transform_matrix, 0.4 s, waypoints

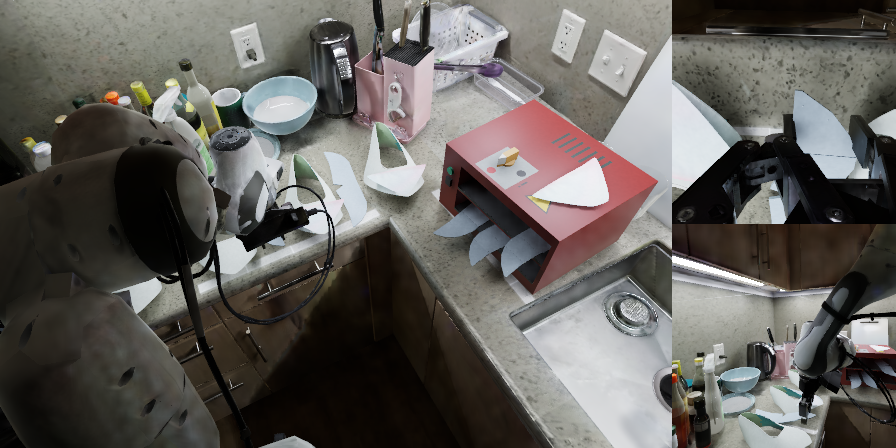R 569 103 50, 10 2 -99, -50 86 -3, 44. Camera -11 -174 862, 60 13 -79, 8 -99 -10
matrix: -0.859 -0.502 0.102 0.569 -0.502 0.864 0.024 0.103 -0.100 -0.030 -0.995 0.050; gripper: 0.044

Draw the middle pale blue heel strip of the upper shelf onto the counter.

matrix: -0.869 -0.487 0.087 0.562 -0.486 0.873 0.035 0.102 -0.093 -0.012 -0.996 0.028; gripper: 0.005
